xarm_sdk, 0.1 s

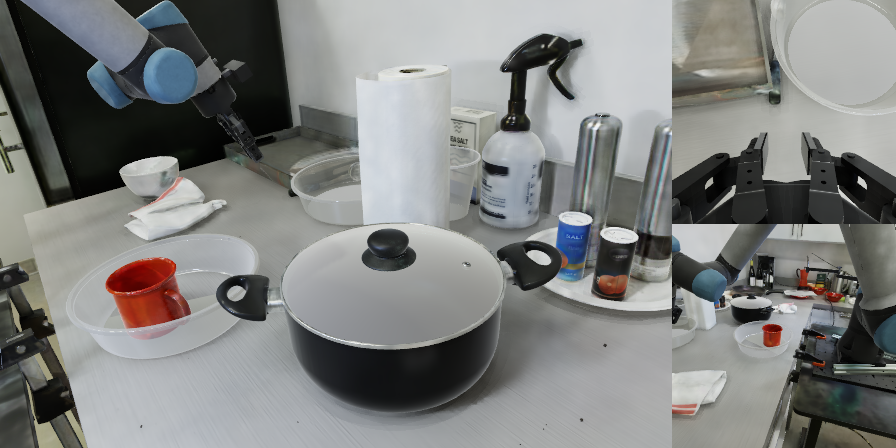R 658 172 125, 41 -9 -91, -19 -98 1, 31. Camera 259 -679 392, 51 74 -44, 79 -60 -9
arm.set_servo_cartesian([658.2, 172.4, 125.2, 179.6, -24.6, -10.9])
arm.set_gripper_position(311)

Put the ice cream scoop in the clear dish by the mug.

arm.set_servo_cartesian([695.8, 180.6, 78.8, 180.0, -25.9, -11.7])
